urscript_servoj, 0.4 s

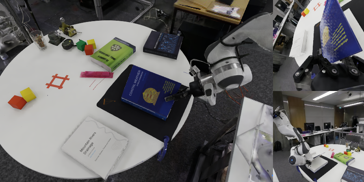R joints 10 17 -25 -149 126 128 67, 510 -34 100, 74 41 -53, -1 -79 -61, 50. Camera 426 440 765, 29 -52 -80, -87 -49 0
servoj([0.1716, 0.2917, -0.4334, -2.5926, 2.1944, 2.2427, 1.1677])
rq_move(109)

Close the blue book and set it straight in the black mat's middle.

servoj([0.0717, 0.3803, -0.4860, -2.5897, 2.0594, 2.1517, 1.1779])
rq_move(110)
